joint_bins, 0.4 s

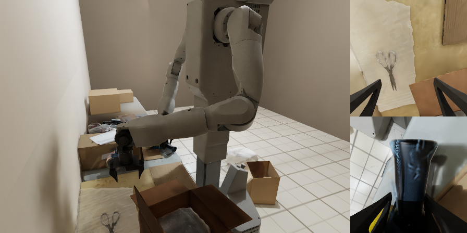R joints -2 -54 66 92 37 -12 41, 198 -265 15, -6 12 -99, 88 47 0, 56. L joints 24 38 -43 -79 -37 13 76, 548 251 192, -3 -10 -100, -98 17 1, 90. Torso joints -30. Base. Camera 638 1027 745, -34 -87 -34, -93 37 0

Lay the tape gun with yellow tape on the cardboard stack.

127 119 127 157 125 111 146 42 128 128 128 128 128 128 128 254 128 128 128 128
